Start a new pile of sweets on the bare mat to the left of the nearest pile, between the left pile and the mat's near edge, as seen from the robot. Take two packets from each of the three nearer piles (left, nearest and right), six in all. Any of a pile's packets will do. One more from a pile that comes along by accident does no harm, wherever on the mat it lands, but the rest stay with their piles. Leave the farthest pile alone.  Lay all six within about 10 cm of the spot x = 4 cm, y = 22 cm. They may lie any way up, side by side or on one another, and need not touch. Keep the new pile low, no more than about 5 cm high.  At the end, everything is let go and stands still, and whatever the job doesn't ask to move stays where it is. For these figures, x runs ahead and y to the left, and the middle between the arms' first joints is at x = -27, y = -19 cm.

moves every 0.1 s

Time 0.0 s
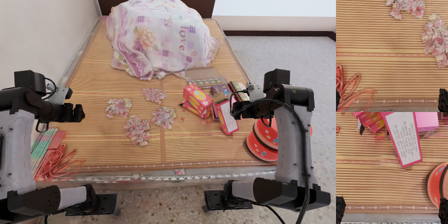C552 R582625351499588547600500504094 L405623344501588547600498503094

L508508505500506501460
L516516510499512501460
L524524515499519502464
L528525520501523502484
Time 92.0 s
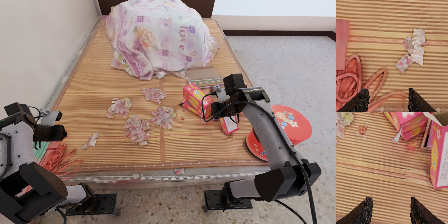C552 R557640363490589544598501520040 L380655339499591541600498506039

R468524530503497500500
R468524529502497501500
R468524529502497501500
R468524529502497501500
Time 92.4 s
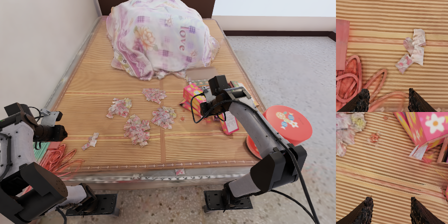C552 R547648370487589543596502527040 L380655339499591541600498506039

R467524528502497501500
R466525527502497500500
R466525528502497500500
R465523529503497501500
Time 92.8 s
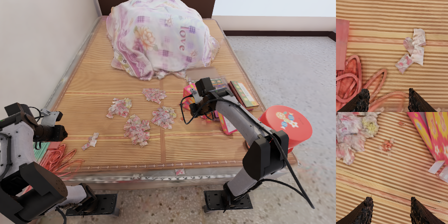C552 R536657376485590540595502532040 L380655339499591541600498506039

R466520530503497501500
R464516531504496502500
R463514532505496502500
R462515531505496502500
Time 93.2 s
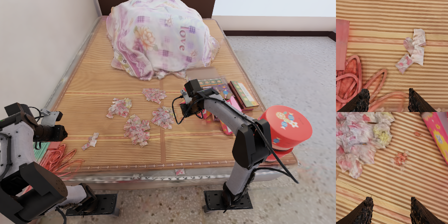C552 R526665382482590539593502538040 L380655340499591541600498506039

R462517530504496502500
R462518530503495502500
R462518530503495502500
R462518529503495502500
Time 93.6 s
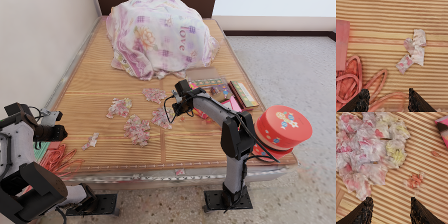C552 R515672390480590539591502542040 L380655340499591541600498506039

R464517525503495502500
R467515521502495502500
R472513518502496502500
R479509514502497502500
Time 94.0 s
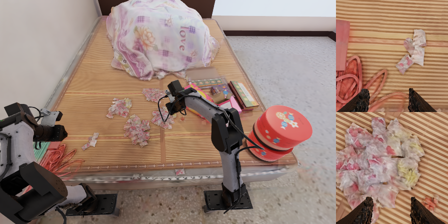C552 R507676395478590539589502546040 L380655340499591541600498506039

R482508511501497502500
R483508510501497501500
R483508511501497501500
R483510508500496501500
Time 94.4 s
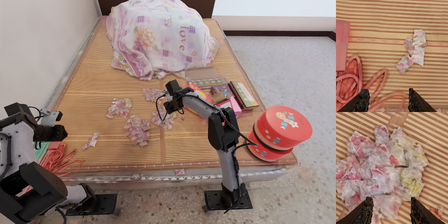C552 R504678398477589540589502546040 L380655340499591541600498506039

R485510506500496501500
R486510505500496501500
R485509505500496501500
R484508506500496501500
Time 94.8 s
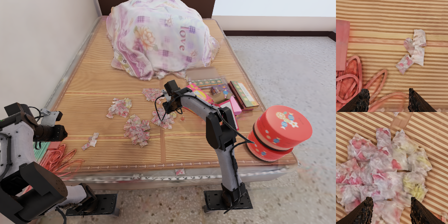C552 R503679399477589539588502547040 L380655340499591541600498506039

R486507504500496501500
R489507502500496501500
R491507500499497500500
R492507500499497500500
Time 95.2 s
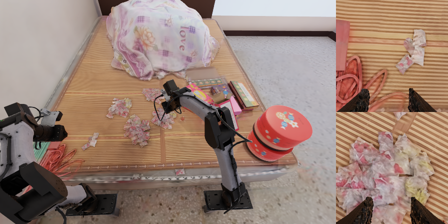C552 R501679400476589540588502548040 L380655340499591541600498506039

R492507500499497500500
R492507500
R493507499
R496504499
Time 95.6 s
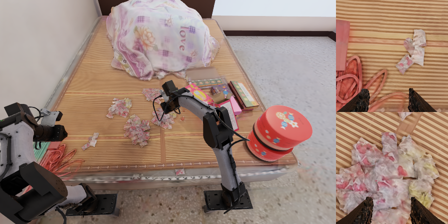C552 R500681400476589539587502549040 L380655340499591541600498506039

hold
hold
hold
hold
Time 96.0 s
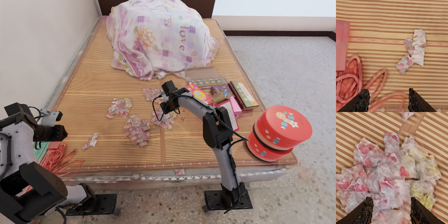C552 R499681400475589538586503550040 L380655340499591541600498506039

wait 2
R496506500498501499500
R492511500496501498500
R491520499494501497500
R494528494492502495500
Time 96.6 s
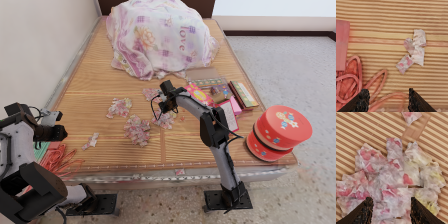C552 R496684402475590537586503551040 L380655340499591541600498506039

R499528491492502495500
R502524492493503496500
R504514494495503497500
R503506497497503499500
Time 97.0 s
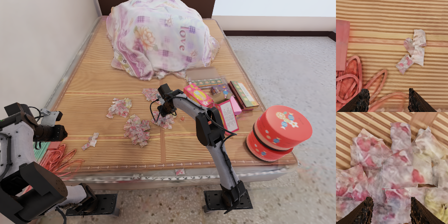C552 R496690400479593531586503551040 L380655340499591541600498506039

R502502498499503499500
R502502498499503499500
R503502498499503499500
R503502498499503499500
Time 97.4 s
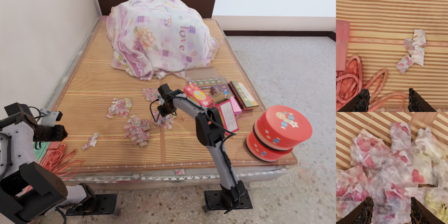C552 R496690400479593531586503551040 L380655340499591541600498506039

R502503498499503499500
R502503498
R502507497498501499500
R502511497498500498500
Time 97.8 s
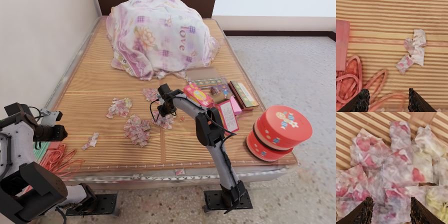C552 R496690400479593531587504549040 L380655340499591541600498506039

R503514497497500498500
R503516497497500497500
R503513497498500498500
R502508498
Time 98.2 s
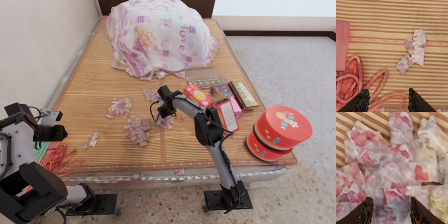C552 R496694399480594529587503549040 L380655340499591541600498506039

R501504499500500499495
R501504499500500499495
R501504499500500499495
R502504499500500499495
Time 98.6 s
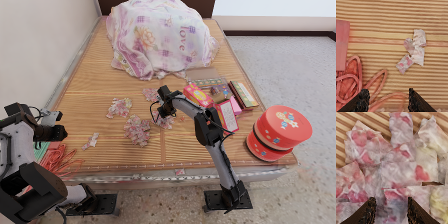C552 R496694399480594529587503549033 L380655340499591541600498506039

R502504500500500499495
R502503500500500499495
R501502500500500499495
R500502500500500500495
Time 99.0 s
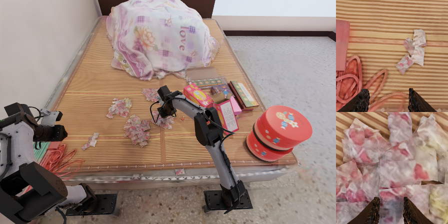C552 R497694399481594529587503549025 L380655340499591541600498506039

R500502500500500500495
R500501500500500500495
R500501500500500500495
R500501500499500500495
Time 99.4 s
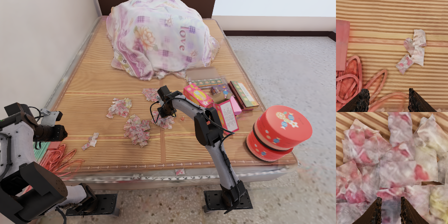C552 R497694399481594529587503549021 L380655340499591541600498506039

R501501500499500500495
R501501499499500500495
R501501499499500500495
R500497500500500500508
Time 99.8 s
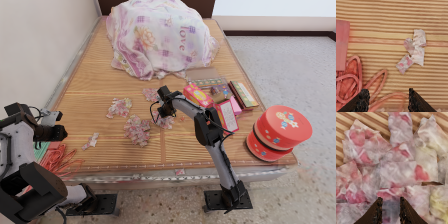C552 R497694399481594529587503549019 L380655340499591541600498506039

R500492501501500501500
R500484501502500502500
R499477502503500502500
R498467503505500503500
R498458504507500504500
R498453504508500505500
R498448504509500506500
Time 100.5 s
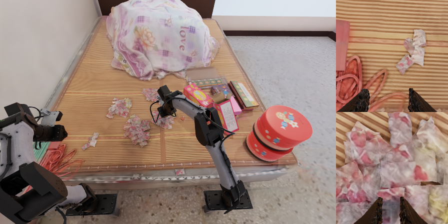C552 R496693399480593530587503549019 L380655340499591541600498506039

R498448504509500506500
R497451505508500505500
R497459505507500505500
R498464504506500504500
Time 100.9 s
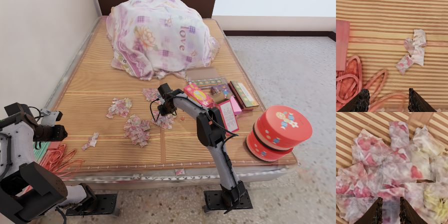C552 R496688399479592532587503549019 L380655340499591541600498506039

R498464504506500504500
R498464504506500504500
R498464504506500504500
R498464504506500504500
R498466504506500504500
R498473504505500503500
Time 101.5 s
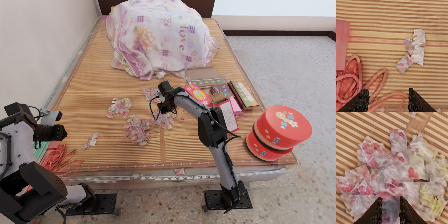C552 R496684400477591535587503549019 L380655340499591541600498506039

R499485503503500502500
R499497502
R501505500
R501506500
R500506500
R500506500
R500505500
R500505500
R500505500
R500505500
R500505500
R500505500
R500505500
R500505500
R500504500
R500504500
R500504500
R490503494501498501500
R480501489503496502500
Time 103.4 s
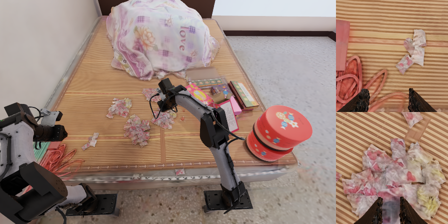C552 R495679400475589538587503550019 L380655340499591541600498506039

R468501482505493503500
R459497477507492504500
R458489480509492506500
R458479484512493508500
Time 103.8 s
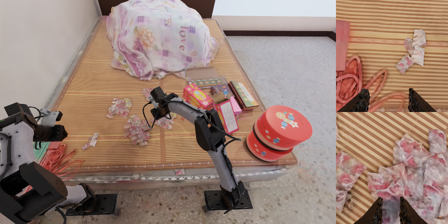C552 R484686391472590534581503558019 L380655340499591541600498506039

R459472487513494509500
R459468488514494510500
R456466486514493511500
R456467485514493511500
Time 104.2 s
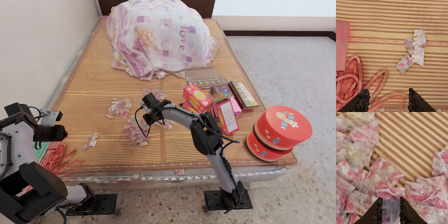C552 R473687385466587536576503564019 L380655340499591541600498506039

R456468484514494511500
R456468485513494511500
R456468484513494512500
R456468485512494512500
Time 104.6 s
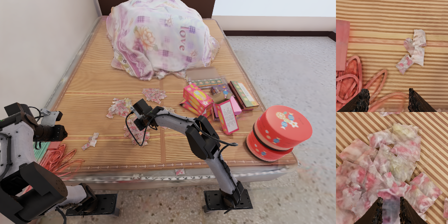C552 R458685377456581539569503572019 L380655340499591541600498506039

R457472484512494512500
R457475484511494512500
R457478484510494511500
R457483483509493511500
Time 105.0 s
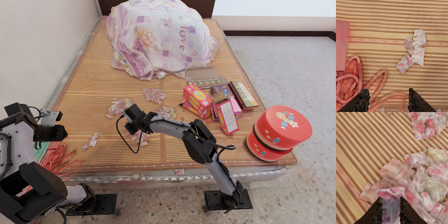C552 R446681370446574540562503578019 L380655340499591541600498506039

R456487483509493510500
R454490484509493510500
R452490484509493511500
R451488484509493511500
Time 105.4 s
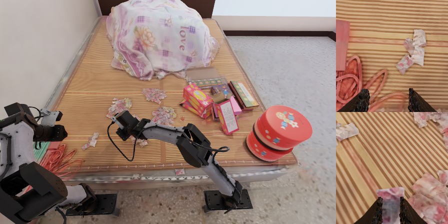C552 R434682362439569538555503583019 L380655340499591541600498506039

R451485484509492512500
R450483484509492513500
R451484482509492512500
R451485481509491512500
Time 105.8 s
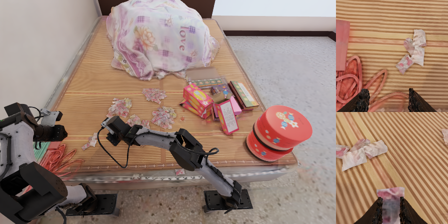C552 R422681356432563536550504587019 L380655340499591541600498506039

R452489479508491512500
R453493479507490511500
R454496479507490510500
R466493486506493509500
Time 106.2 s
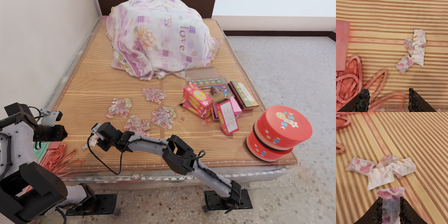C552 R408683349424556533542503591019 L380655340499591541600498506039

R475501488504494506500
R481505491503495505500
R481507493503495505500
R483510492503495504500
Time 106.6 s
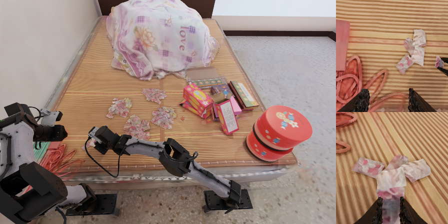C552 R404688347423556531540503592019 L380655340499591541600498506039

R484506491503495504500
R486501491503495504500
R488497493503496504500
R489495495503496504500
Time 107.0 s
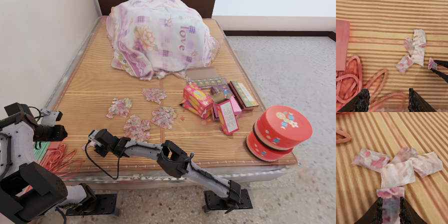C552 R403693346424557530538502592019 L380655340499591541600498506039

R491497496502497504500
R492501496502497503500
R493503496502497502500
R493502496502497503500
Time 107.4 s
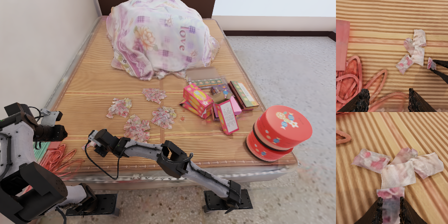C552 R402693346423557530538502592019 L380655340499591541600498506039

R493502496502497503521
R493502495502497502521
R493502495502497502511
R493499496502497503500
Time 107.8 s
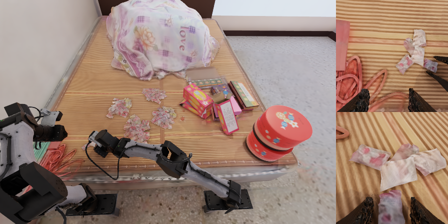C552 R403695346424558530538502592039 L380655340499591541600498506039

R492495496502497503500
R492493496502497504500
R493493497502498503500
R496495498
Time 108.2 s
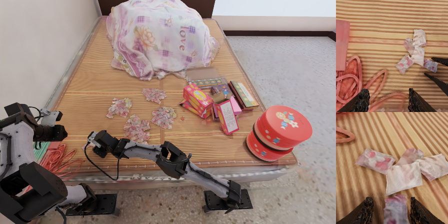C552 R401694345422556529536502593039 L380655340499591541600498506039

R498498500
hold
hold
R501501502
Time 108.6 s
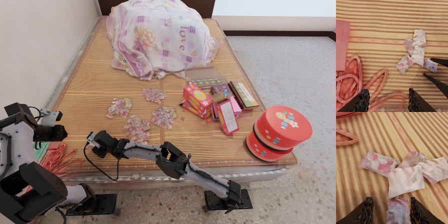C552 R400694344421555529535501594039 L380655340499591541600498506039

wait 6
R500489501500500502500
R499477500501500504500
R510462507501503504500
R521447514501506504500
R533446520500509502500
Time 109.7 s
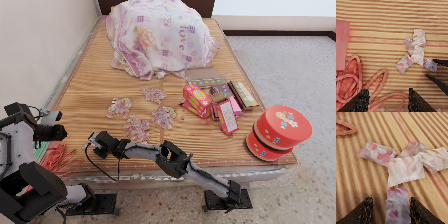C552 R404695344423558528536501593039 L380655340499591541600498506039

R537439529500512503500
R541443535500514503500
R533456529500513502500
R536470525499513500500
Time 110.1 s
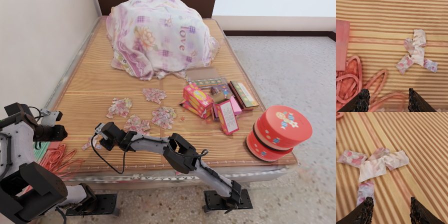C552 R413685352426558535544501590039 L380655340499591541600498506039

R539478522497513498500
R546481523496514496500
R538474522497512498500
R541472525497513498500
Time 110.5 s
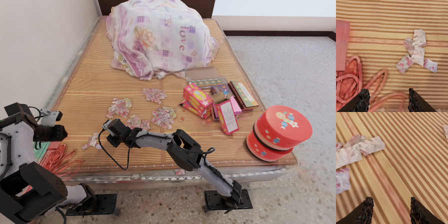C552 R422686358432562539551502586039 L380655340499591541600498506039

R545474523496514497500
R551480523495515495500
R543482518496513495500
R545482518496513495500
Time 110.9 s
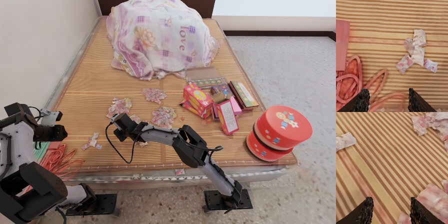C552 R432684366438565544560503580039 L380655340499591541600498506039

R548484518495513495500
R554484519494514494500
R546482516495513495500
R547482517495513495500
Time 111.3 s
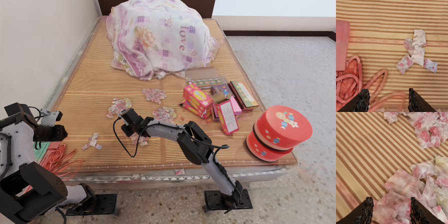C552 R442684372445570546567504574039 L380655340499591541600498506039

R548484515494514495500
R553486516493514494500
R547486513494513495500
R550485514494513495500
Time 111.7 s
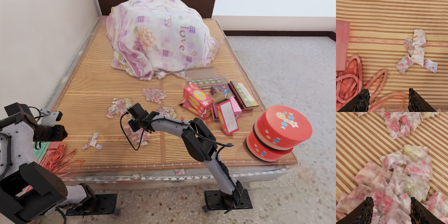C552 R452684379453574547574505567039 L380655340499591541600498506039

R551486513494513495500
R555486514493514494500
R547485510494512495500
R548485510493513495500
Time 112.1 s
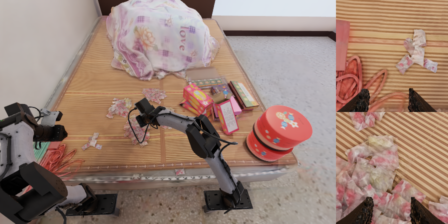C552 R464685385461579547580505559039 L380655340499591541600498506039

R548483510493513496500
R551481513493514496500
R543477511495512497500
R542474513495512498500
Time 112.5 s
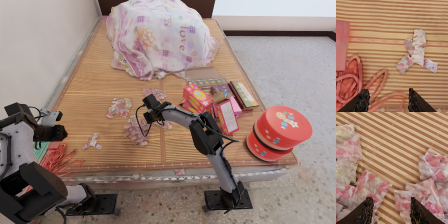C552 R476687391469583546586505550039 L380655340499591541600498506039

R540474511495512498500
R540477509494511498500
R539481507494511498500
R532485501494508498500
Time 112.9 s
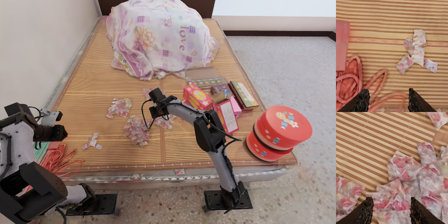C552 R485684397474585546590505542039 L380655340499591541600498506039

R526487498494507498500
R522488496494506499500
R521489497495506499500
R521492497494506499500
